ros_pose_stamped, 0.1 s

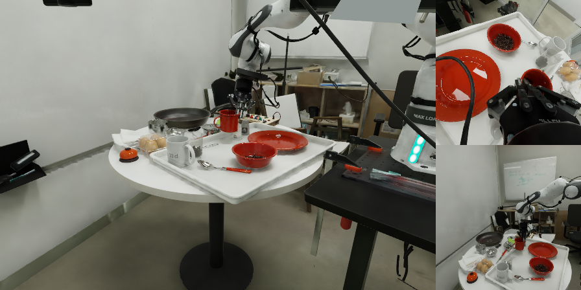R 645 -42 130, -27 56 -78, 69 68 25, 9. Camera -42 846 408, 63 -69 -35, -74 -67 0
pose: {position: {x: 0.6451, y: -0.0421, z: 0.1298}, orientation: {x: -0.330, y: -0.884, z: -0.229, w: 0.240}}
gripper: {position: 0.0093}

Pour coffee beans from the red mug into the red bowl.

pose: {position: {x: 0.6356, y: -0.0405, z: 0.1322}, orientation: {x: -0.329, y: -0.879, z: -0.227, w: 0.259}}
gripper: {position: 0.0001}
